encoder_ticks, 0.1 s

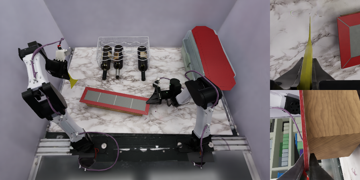R joints 18 119 37 63 -75 72, 247 -43 68, -7 99 -9, -2 -9 -100, 5. L joints 27 110 109 -77 29 44, 361 433 179, 36 -34 -87, -36 -91 20, 7. Camera -110 43 852, 49 -1 -87, -1 -100 0
2251,3406,2465,2769,1194,2868,5,2361,3301,3285,1168,2377,2545,7

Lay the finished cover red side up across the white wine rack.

2251,3406,2465,2769,1194,2867,0,2397,3243,3310,1130,2355,2618,0
